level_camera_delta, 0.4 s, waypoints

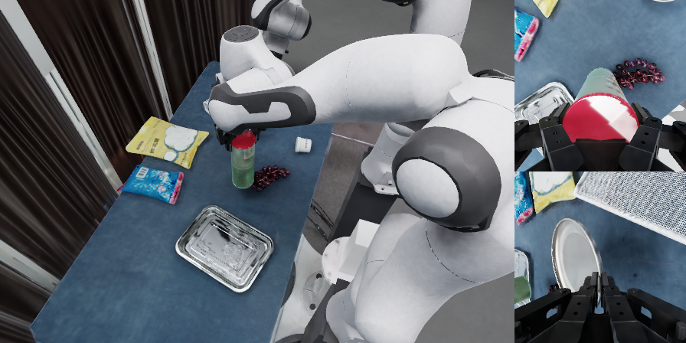R 3 838 904, -32 79 -52, 35 61 71, 3. L -40 715 589, -3 100 0, 91 2 42, 64. Camera 965, 0 82 57, 100 0 0

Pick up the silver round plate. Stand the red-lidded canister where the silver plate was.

R478484510483514507497 L530500570499490497460
